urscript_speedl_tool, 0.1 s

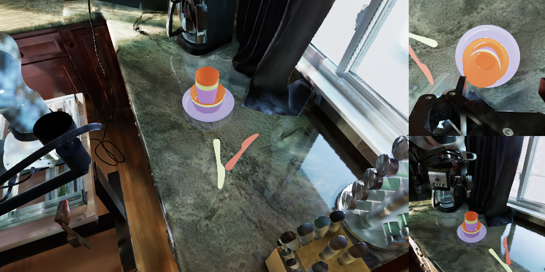R -29 414 676, 1 99 -14, -34 14 93, 88. Camera 670, 0 79 61, 100 0 0

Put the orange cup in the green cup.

halt
